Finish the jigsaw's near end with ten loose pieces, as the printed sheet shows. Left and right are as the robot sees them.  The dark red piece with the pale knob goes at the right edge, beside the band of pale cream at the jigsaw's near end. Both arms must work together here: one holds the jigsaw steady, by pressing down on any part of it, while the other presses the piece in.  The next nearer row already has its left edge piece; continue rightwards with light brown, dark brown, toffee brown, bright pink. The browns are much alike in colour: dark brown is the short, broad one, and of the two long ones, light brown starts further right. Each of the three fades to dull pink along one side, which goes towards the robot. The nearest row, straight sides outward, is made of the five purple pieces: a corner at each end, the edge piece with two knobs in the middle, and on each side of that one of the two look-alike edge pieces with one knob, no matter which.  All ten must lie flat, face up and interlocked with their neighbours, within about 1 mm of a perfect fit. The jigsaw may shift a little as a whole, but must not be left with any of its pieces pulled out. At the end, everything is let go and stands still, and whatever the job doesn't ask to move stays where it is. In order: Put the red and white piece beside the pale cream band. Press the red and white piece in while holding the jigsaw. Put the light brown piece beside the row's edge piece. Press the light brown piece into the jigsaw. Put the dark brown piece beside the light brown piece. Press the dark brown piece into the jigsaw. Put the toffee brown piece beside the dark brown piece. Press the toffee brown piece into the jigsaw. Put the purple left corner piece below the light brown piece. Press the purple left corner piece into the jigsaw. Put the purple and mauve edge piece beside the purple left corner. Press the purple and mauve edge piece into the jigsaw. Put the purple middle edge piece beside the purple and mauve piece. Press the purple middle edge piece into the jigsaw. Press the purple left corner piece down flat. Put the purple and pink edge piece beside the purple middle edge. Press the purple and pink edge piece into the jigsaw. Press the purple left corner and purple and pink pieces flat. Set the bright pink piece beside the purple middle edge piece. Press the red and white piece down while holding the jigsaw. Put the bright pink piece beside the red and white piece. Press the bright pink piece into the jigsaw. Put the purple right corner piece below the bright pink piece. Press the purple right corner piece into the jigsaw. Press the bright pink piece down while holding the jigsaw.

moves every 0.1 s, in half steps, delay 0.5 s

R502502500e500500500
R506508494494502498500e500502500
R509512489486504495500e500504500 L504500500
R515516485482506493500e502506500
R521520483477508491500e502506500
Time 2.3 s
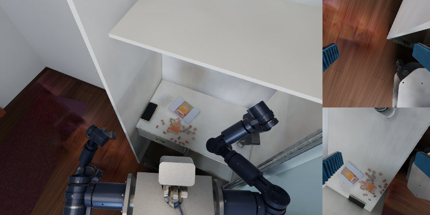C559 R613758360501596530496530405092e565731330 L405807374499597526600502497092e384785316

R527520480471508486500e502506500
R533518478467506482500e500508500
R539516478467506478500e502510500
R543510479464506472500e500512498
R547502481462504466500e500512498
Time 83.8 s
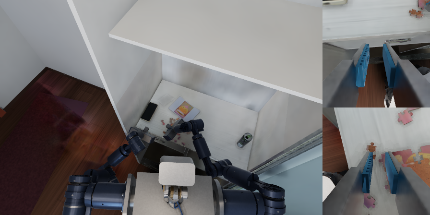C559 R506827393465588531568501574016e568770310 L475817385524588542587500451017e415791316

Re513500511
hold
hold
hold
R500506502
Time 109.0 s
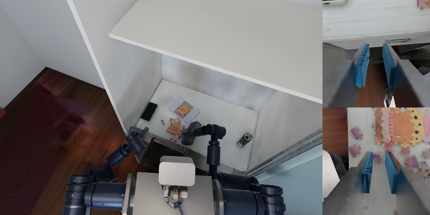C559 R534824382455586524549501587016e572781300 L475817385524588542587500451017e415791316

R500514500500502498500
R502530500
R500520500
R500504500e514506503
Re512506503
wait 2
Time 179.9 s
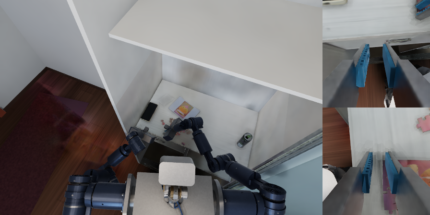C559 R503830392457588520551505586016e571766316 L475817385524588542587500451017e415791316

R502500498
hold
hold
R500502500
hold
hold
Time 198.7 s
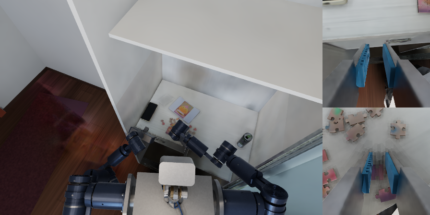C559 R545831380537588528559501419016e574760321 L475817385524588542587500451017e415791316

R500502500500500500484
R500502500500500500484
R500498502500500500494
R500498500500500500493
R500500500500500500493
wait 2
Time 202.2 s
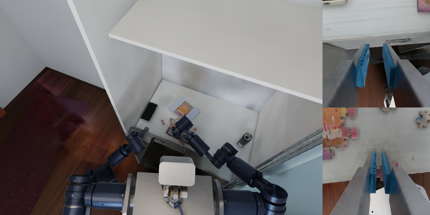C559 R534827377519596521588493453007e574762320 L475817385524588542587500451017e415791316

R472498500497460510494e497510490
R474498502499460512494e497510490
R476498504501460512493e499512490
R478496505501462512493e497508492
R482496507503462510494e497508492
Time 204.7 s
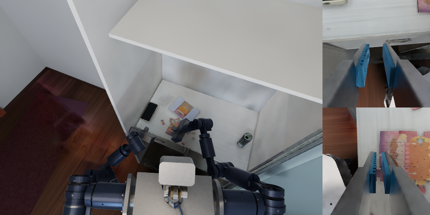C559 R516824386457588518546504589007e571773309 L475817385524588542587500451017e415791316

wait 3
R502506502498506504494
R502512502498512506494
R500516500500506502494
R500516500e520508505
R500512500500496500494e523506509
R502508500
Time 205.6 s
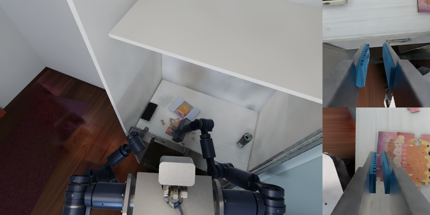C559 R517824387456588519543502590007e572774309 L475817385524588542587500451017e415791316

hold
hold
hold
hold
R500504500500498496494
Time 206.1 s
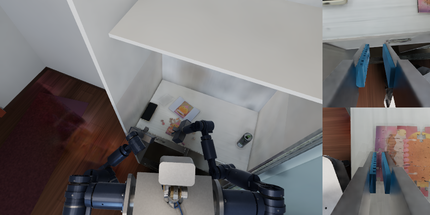C559 R517828387455587520546503589007e574776308 L475817385524588542587500451017e415791316

R502508502500496494494
R502506502
R502504502502500496494
hold
R500502500e515500509
Re517500509
hold
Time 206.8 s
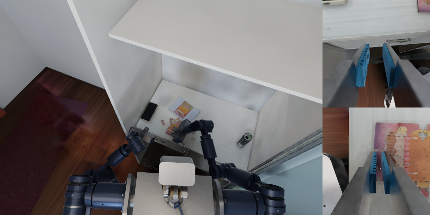C559 R518829387456588519544503590007e574776309 L475817385524588542587500451017e415791316

hold
hold
R500500500500500500514
R500498500500500500509
hold
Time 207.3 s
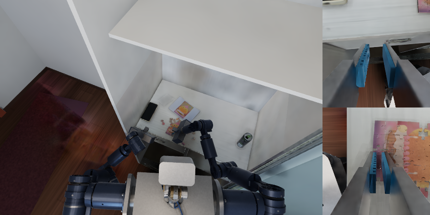C559 R518829388458589520544501590007e576776310 L475817385524588542587500451017e415791316

hold
hold
hold
R499496488494500502500
R496492476490500505500
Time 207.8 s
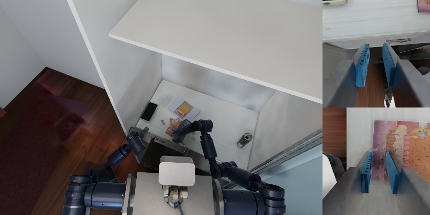C559 R518829388458589520544501590017e576776310 L475817385524588542587500451017e415791316

R499498484494498502500
R502504496
R502504498
hold
hold
hold
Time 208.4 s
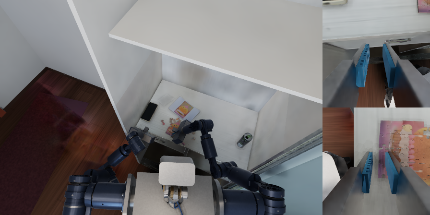C559 R517828385457589517544505590016e576776310 L475817385524588542587500451017e415791316

hold
R500502500
R500506500
R502506498
R502506498
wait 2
R500502500
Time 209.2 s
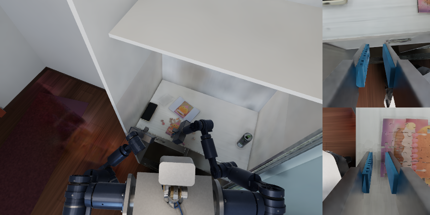C559 R518829385456589516543505590016e576776310 L475817385524588542587500451017e415791316

R500504500
hold
hold
hold
hold
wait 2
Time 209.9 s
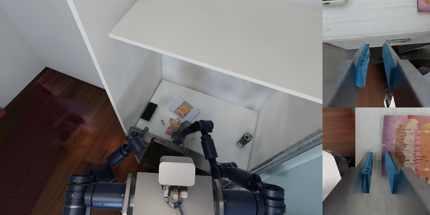C559 R518830384456589516543505590016e576776309 L475817385524588542587500451017e415791316

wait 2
R500502500
L525504508502512500500
L547508517504526498500
R500502498 L572514527506540496500
L590518534508550494500
L596518534507552492500
L596518534505552492500
L576516529506544494500
L556510527510536495500
L539510516508524497500
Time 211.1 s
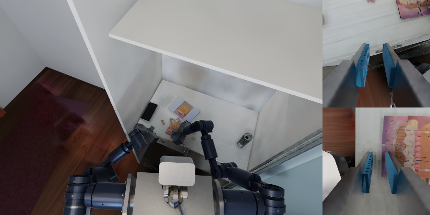C559 R518830384456588516543505590016e576777309 L487820389535586538573500432017e415788320

L525514510506514500500
L512512503504506500500
L504506500
hold
hold
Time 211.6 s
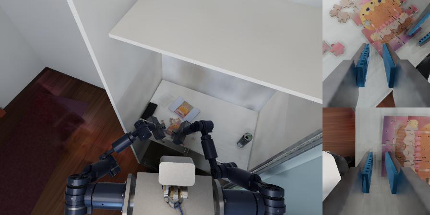C559 R518830384456588516543505590016e576777309 L507825397552581525539504408017e417780331

hold
hold
L502504500
L502508498498498502500
L500508498
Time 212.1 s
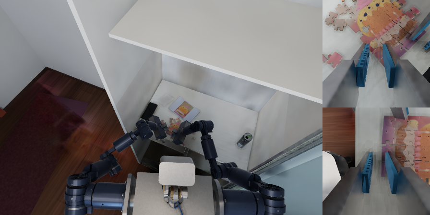C559 R518830384456588516543505590016e576777309 L509827398554580525535506406017e418779332

L500506498
R502502500
L502502500
hold
hold
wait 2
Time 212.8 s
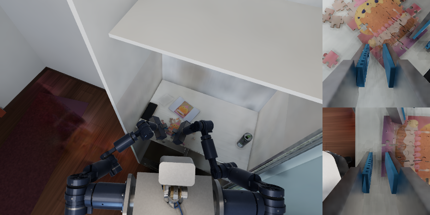C559 R518830384456588516543505590016e576777309 L509828397553581525536505407017e418779331

hold
L498502500
L498504498
hold
L500502500
L500504500
L500504500
L498504498
hold
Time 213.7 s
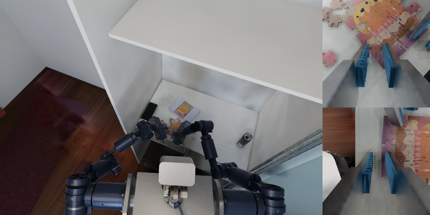C559 R518830384456588516543505590016e576777309 L510829397553581525536505407017e419779331

hold
R500502500
hold
hold
hold
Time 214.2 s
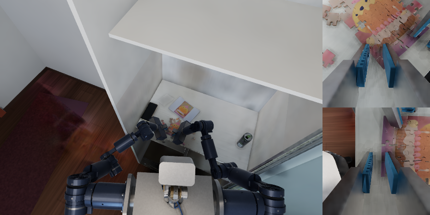C559 R518830384456588516543505590016e576777309 L510830397553581525536505407017e418779331

hold
L500502500
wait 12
L500502500
hold
hold
hold
R498500500
R496500500500502500500
R496502500
R496502498500504500500
R496502498
R496502500
Re508500505
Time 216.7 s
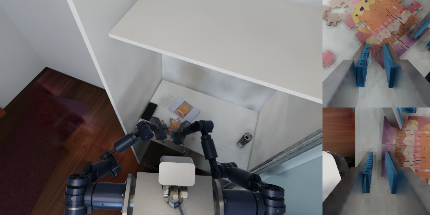C559 R518830384456588516543505590016e576777309 L510830397553581525536505407017e418779331

Re510502503
hold
hold
hold
hold
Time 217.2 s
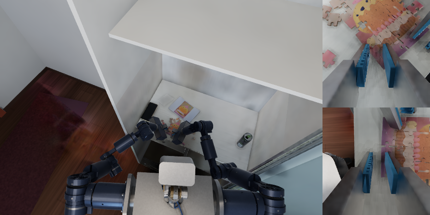C559 R517830385456588517546505589016e576777309 L510830397553581525536506407017e418779331

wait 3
R498500500
hold
L498502500
R498502500
hold
R498502500
R498502500
R498500500e510500505
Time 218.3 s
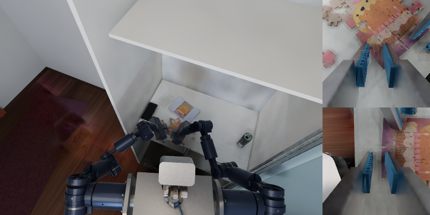C559 R517830385456588517546505589016e577777309 L510830397553581525536506407017e418779331

Re510500505
hold
hold
hold
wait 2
R500502500
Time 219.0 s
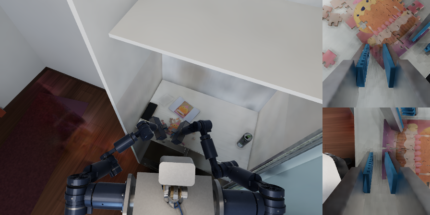C559 R516830385457588517546505589015e578776310 L510830397553581525536506407017e418779331

hold
hold
R498494504502502500500
R497486510
R504486504 L504490504502500498500
R514490495 L508482507
R510494497 L504490504
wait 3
R522492497504512500500 L502492504502500498500
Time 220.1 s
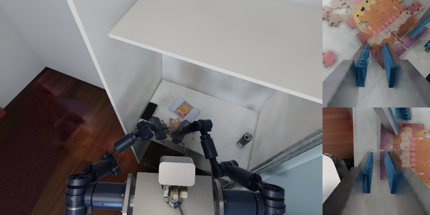C559 R517828386457588518546504589015e578776310 L510829397553581526536506407017e418779331

R544482493508524497500 L506486506504502498500
R571480487506538496500 L508488499496490498500
R593482486502550498500 L508492494486476499500
R599482486500550498500 L513496485486460505500
R595482482500550498500 L517498479489448509500
R575482485500540498500 L517498479493446510500
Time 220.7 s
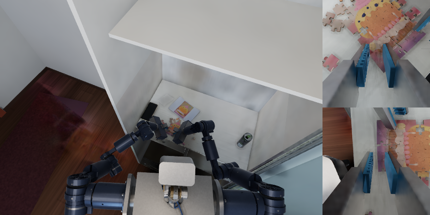C559 R519826386457588521550503587015e579778308 L511828398554580526536506407017e419779331

R558486490500528500500 L515500479493446510500
R544492493500522500500 L513500479492456503500
R532494494500518498500 L509500481492464497500
R516496495500508498500 L507504488494478498500
L504510494496490500500
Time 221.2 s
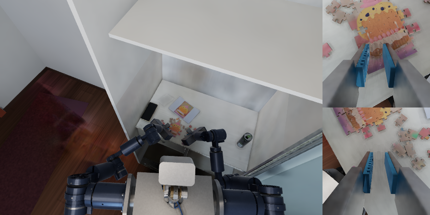C559 R544821381474588539584500555015e582788295 L513826395541585535566499425017e429780327

L502510500
L500508502500502502500
Le489498511
Le489500509
hold
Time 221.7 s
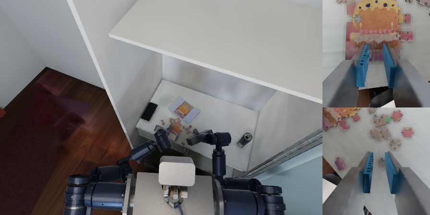C559 R553819380482589543592499540015e582789292 L516827391527588540587496450017e442780321

hold
hold
L500500500502500500540
L500500502504498500540
L498502502504498500540
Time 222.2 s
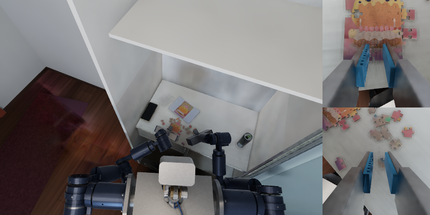C559 R553819380482589543592499540015e582789292 L516828391526588539587497451017e442779322

L498502502502500500537
L500502502502498500521
hold
hold
hold
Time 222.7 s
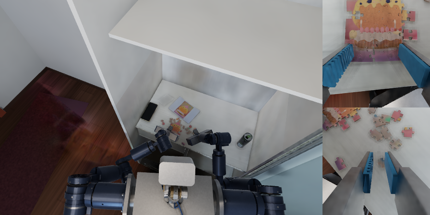C559 R553819380482589543592499540015e582789292 L516828391526588541587497451063e442780321

hold
L500502500500502502500
L500506500500506504500
L500506500500506502500
L500504502500504502500
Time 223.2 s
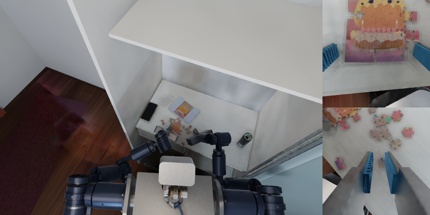C559 R553819380482589543592499540015e582789292 L516829391525587542588498452092e441780321

L500504502
L500502500502504502500
hold
hold
hold
hold
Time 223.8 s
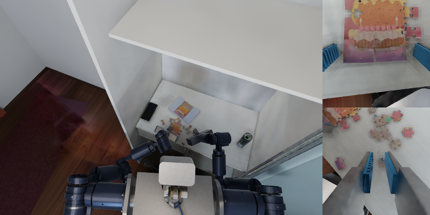C559 R553819380482589543592499540015e582789292 L516830391525588541586499449092e441780322

hold
L500502500
L500502502
L500502502
L500504500
L500504500
hold
L498504502
L498504502
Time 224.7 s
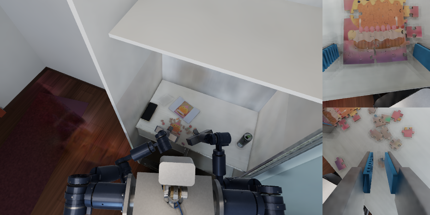C559 R553819380482589543592499540015e582789292 L516830391525587542585500448092e441780322

hold
hold
L500500500
L500498500
L498498498
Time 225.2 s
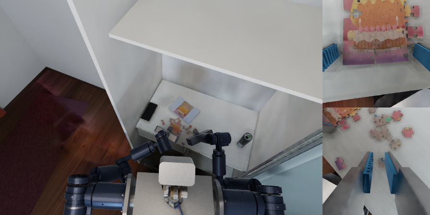C559 R553819380482589543592499540015e582789292 L516831392525587542585501447092e441780322

hold
hold
hold
hold
hold
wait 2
